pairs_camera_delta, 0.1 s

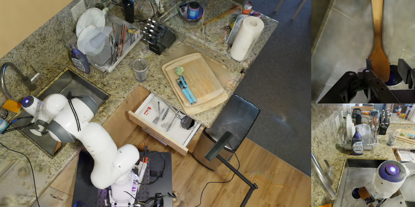R -642 121 1597, 3 38 92, -99 -8 7, 46. Camera 1482, 1 -45 -89

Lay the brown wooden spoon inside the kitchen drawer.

position x=-9 y=+44 z=+50 rotation rx=-4.4 ry=-2.8 rz=-1.5 grip=-1
